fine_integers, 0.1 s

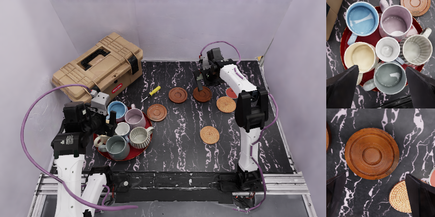R 488 -188 84, 43 16 -89, 34 -94 -1, 91. L 199 272 234, 74 -27 -62, -34 -94 0, 70. Camera -172 28 947, 52 2 -86, 0 -100 -2
48763,-18806,8394,-29281,-5028,-7014,9103,19938,27245,23351,26596,-4607,12884,7019

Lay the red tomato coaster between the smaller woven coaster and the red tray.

52160,-26793,8660,-29247,-3532,-8903,9160,19936,27242,23345,26591,-4616,12860,7019
